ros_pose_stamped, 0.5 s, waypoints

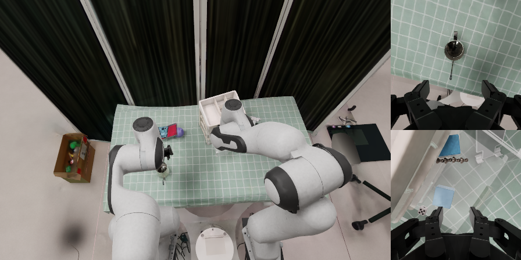R 429 -105 147, 0 -2 -100, -64 -77 1, 42. L 283 230 255, 0 0 -100, 31 -95 0, 80. Camera -114 50 1233, 49 1 -87, -2 -100 -2
right_pose: {position: {x: 0.4292, y: -0.1049, z: 0.1471}, orientation: {x: 0.941, y: -0.339, z: 0.005, w: 0.007}}
right_gripper: {position: 0.0419}
left_pose: {position: {x: 0.2827, y: 0.2297, z: 0.2547}, orientation: {x: -0.988, y: -0.155, z: -0.001, w: 0.001}}
left_gripper: {position: 0.0799}

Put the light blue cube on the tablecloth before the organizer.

right_pose: {position: {x: 0.4382, y: -0.1021, z: 0.1440}, orientation: {x: 0.999, y: 0.015, z: 0.043, w: -0.001}}
right_gripper: {position: 0.0537}
left_pose: {position: {x: 0.2831, y: 0.2300, z: 0.2548}, orientation: {x: -0.988, y: -0.153, z: 0.007, w: 0.000}}
left_gripper: {position: 0.0798}
